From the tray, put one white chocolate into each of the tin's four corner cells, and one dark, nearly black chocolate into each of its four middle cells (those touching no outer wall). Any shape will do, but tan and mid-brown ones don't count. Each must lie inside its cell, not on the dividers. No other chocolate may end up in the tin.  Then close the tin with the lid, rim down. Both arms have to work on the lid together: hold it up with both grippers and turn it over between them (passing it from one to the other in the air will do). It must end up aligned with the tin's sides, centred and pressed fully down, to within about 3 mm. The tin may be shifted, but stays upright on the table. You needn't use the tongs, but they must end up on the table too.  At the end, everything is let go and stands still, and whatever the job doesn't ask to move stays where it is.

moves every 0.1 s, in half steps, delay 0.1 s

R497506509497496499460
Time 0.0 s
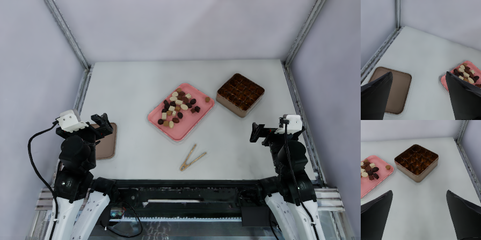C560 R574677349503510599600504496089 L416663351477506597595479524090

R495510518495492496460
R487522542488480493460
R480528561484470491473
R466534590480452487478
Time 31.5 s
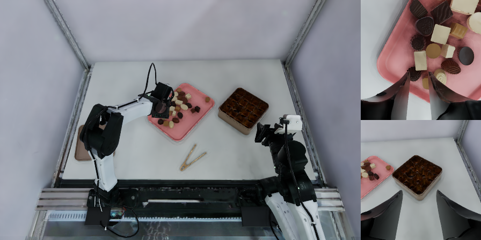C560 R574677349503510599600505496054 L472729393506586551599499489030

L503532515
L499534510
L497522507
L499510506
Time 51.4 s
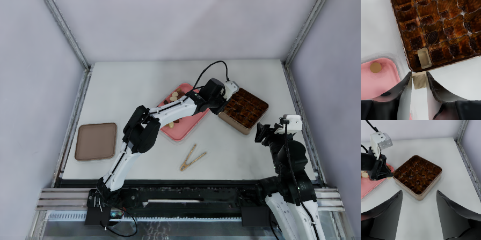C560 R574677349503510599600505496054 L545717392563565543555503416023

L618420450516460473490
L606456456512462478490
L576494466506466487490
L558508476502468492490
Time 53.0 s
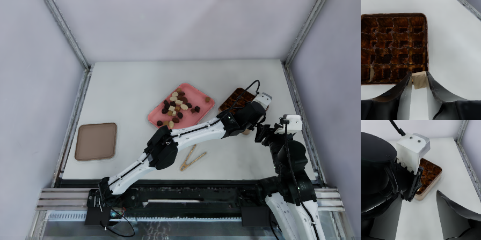C560 R574677349503510599600505496054 L573708375557552563574501433023

hold
hold
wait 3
L500504500
L500506500
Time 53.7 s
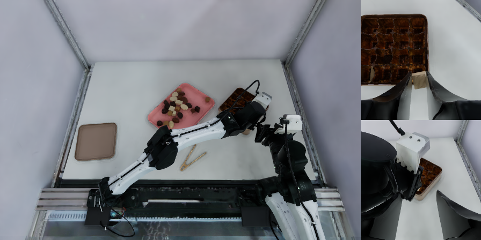C560 R574677349503510599600505496054 L573708375557552564574500433023

L499504498
hold
hold
hold
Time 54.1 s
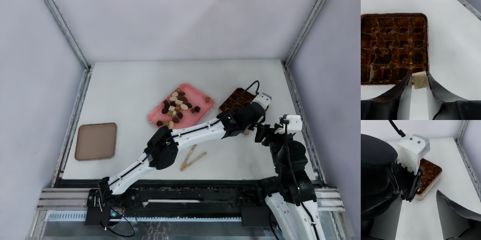C560 R574677349503510599600505496054 L573709375557552564574501433023

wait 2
L503508505
L507518510
L511534517
L514550522
L513550523
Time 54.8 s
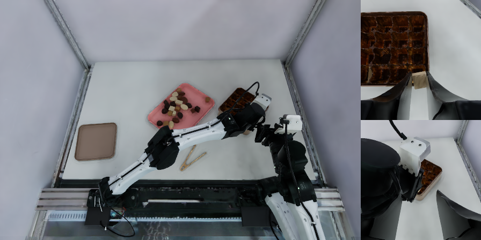C560 R574677349503510599600505496054 L573712375557552563574501433023

L510536519
L510518515
L507526510
L504534507
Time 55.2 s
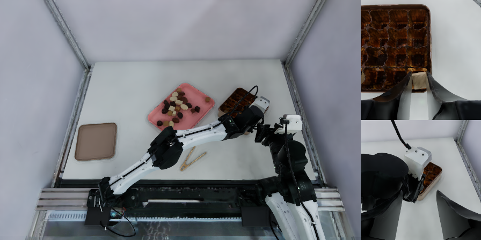C560 R574677349503510599600505496054 L575718377557552564575501433023

L502542506
L502532506
L501528504
L498528504498504504490
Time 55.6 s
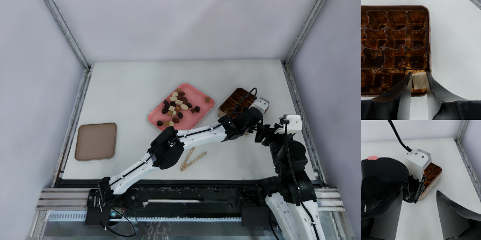C560 R574677349503510599600505496054 L575719377558550564575500433023

L497528502497504507490
L495528503497504507490
L494528502497502507490
L494528502497502507514
